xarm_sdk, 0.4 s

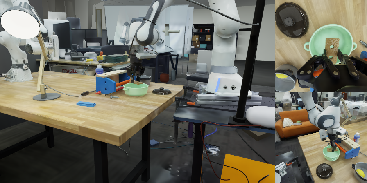R 485 9 80, 2 1 -100, 45 89 2, 40. Camera 17 1148 328, 36 -90 -25, -93 -37 0
arm.set_servo_cartesian([485.5, 8.8, 80.2, 178.8, 0.9, 153.5])
arm.set_gripper_position(383)

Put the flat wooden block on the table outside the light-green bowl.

arm.set_servo_cartesian([472.7, 7.0, 88.4, 179.9, 0.0, 153.5])
arm.set_gripper_position(270)
